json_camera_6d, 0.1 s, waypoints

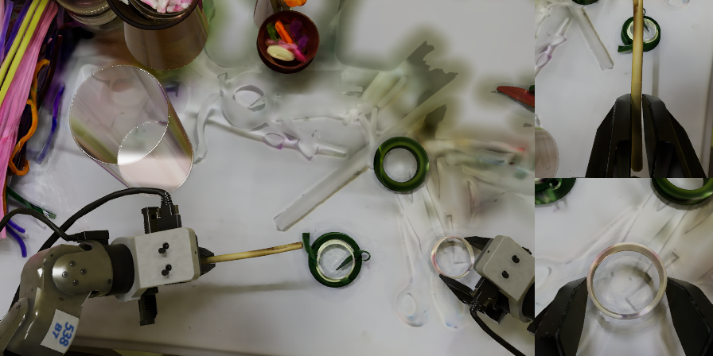R 236 102 831, -60 -30 74, 58 -80 15, 51. L -68 90 733, 73 1 69, 15 97 -17, 7. Camera 864, 2 -16 -99
{"right": {"position": [0.236, 0.102, 0.831], "rotation": [-0.545, -0.519, -0.659, 0.584, -0.799, 0.147], "gripper": 0.051}, "left": {"position": [-0.068, 0.090, 0.733], "rotation": [0.670, -0.227, -0.706, 0.150, 0.974, -0.171], "gripper": 0.007}}

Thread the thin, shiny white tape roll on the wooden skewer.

{"right": {"position": [0.206, 0.091, 0.822], "rotation": [-0.414, -0.541, -0.732, 0.587, -0.773, 0.239], "gripper": 0.011}, "left": {"position": [-0.067, 0.090, 0.733], "rotation": [0.672, -0.227, -0.705, 0.150, 0.974, -0.171], "gripper": 0.000}}
